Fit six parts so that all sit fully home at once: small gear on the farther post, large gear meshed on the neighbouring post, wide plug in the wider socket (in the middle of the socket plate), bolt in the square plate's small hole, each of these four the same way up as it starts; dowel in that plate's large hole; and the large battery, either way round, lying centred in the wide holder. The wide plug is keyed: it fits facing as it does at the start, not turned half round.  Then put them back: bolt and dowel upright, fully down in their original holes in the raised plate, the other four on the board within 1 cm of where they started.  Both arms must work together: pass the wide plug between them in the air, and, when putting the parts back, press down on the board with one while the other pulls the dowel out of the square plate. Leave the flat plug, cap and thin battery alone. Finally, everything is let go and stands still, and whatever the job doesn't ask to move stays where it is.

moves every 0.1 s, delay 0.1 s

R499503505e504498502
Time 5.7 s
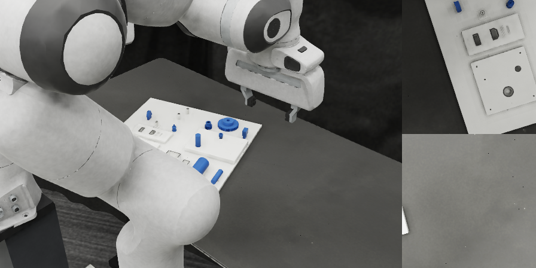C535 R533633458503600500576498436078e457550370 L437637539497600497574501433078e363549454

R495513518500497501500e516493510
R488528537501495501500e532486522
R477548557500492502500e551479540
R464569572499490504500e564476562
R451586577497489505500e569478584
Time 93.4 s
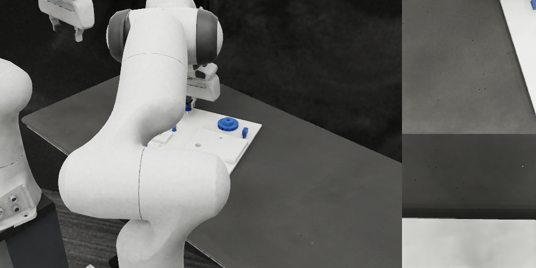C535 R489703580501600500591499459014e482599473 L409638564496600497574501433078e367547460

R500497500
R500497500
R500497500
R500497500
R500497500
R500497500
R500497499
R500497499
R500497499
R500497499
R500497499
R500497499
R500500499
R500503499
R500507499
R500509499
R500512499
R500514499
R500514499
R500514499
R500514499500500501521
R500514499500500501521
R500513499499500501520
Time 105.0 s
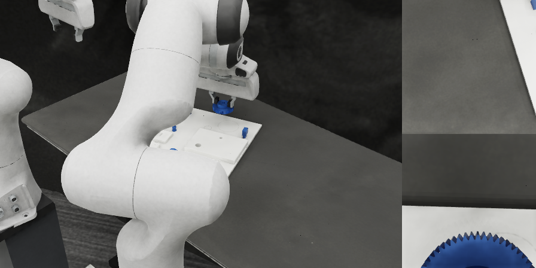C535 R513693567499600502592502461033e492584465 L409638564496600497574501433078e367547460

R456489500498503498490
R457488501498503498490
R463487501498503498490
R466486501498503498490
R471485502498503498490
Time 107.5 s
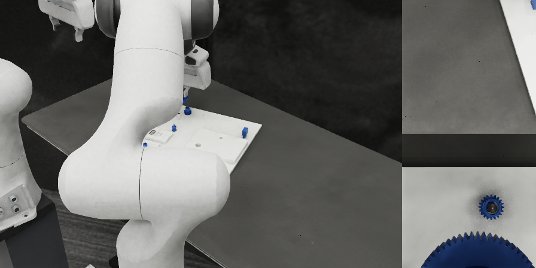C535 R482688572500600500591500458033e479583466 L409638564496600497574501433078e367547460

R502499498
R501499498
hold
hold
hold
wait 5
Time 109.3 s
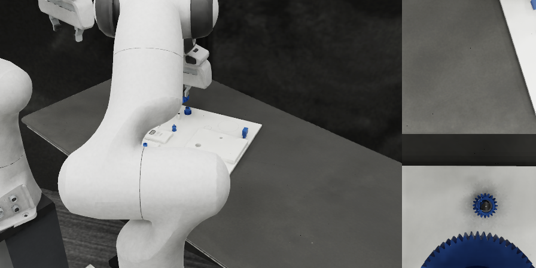C535 R482688571501600499591499459033e479583466 L409638564496600497574501433078e367547460

R500521504
R500524506502499500490
R500525507
R500523507
R500520507
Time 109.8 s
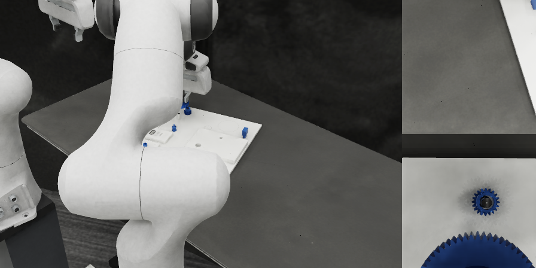C535 R482693570501600499591499459033e479584467 L409638564496600497574501433078e367547460

R500517507
R500515507
R500515508
R500515508
R500514508
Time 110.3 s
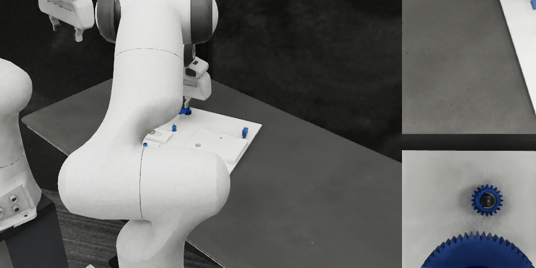C535 R482697570501600499591499459033e479586468 L409638564496600497574501433078e367547460

R500514508
R500513509
R500512509
R500512509
R500512509
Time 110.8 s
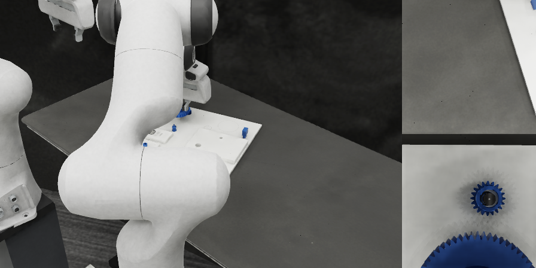C535 R482699570501600499591499459033e479587468 L409638564496600497574501433078e367547460

R500512510
R500512510
R500511510
R501510510
R501508510
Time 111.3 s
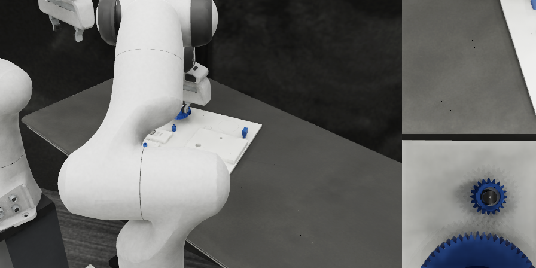C535 R482701570501600499591499459033e479588469 L409638564496600497574501433078e367547460

R501508511
R501507511
R501507511
R501507509
R500506507
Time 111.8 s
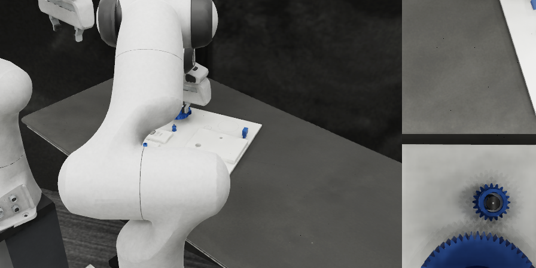C535 R482701571501600500591499459033e479589469 L409638564496600497574501433078e367547460

R500504504
R500503502
R500501500
R500498499
R500496499
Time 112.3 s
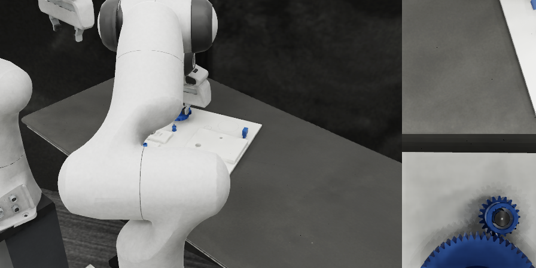C535 R482704572501600500591499459033e479592470 L409638564496600497574501433078e367547460

R500496499
R500496499
R500496499
R500496499
R500496499
R500496499
R500496499
R500496499
R500497499
R500498499
hold
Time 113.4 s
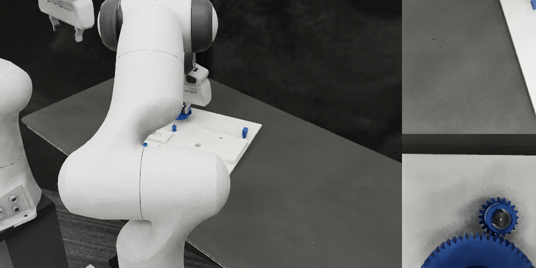C535 R482703573501600500591499459033e479591470 L409638564496600497574501433078e367547460

hold
R500503498
R500505498
R500508498
R500510498
R500512498
R500514497
R499516497
R500518498
R500517498
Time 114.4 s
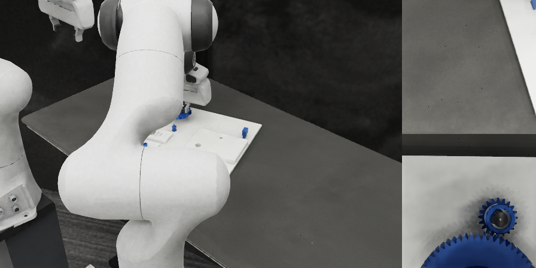C535 R482702572501600501591500460033e479591470 L409638564496600497574501433078e367547460

R500516499
R499514499
R499513499
R499512499
R499512499
R499511499
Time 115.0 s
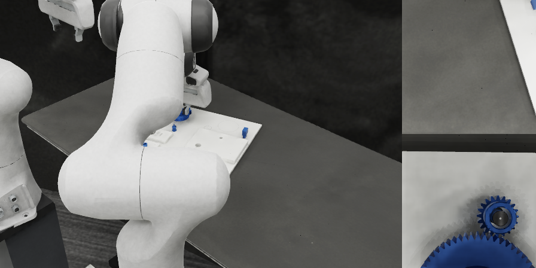C535 R482704572501600501591500460033e479592470 L409638564496600497574501433078e367547460

R499508500
R500505500
hold
hold
hold
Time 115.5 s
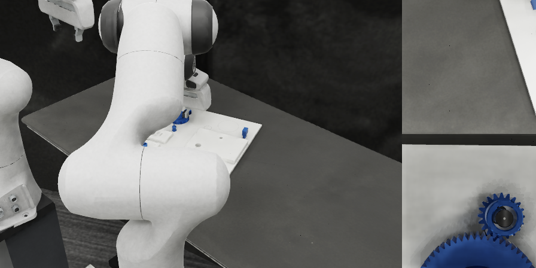C535 R482706572501600501591500460033e479593471 L409638564496600497574501433078e367547460

R500501500499500500518
R500501500499500500518
R500501500499500500517
hold
R500497503
R500496503
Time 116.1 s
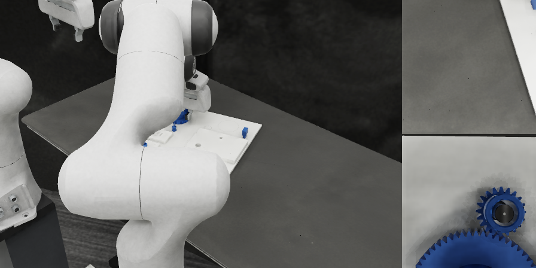C535 R482707572501600500591499460050e479594471 L409638564496600497574501433078e367547460

R500496502
R500487500
R500477499
R506470492502500499500
R512465485505500498500
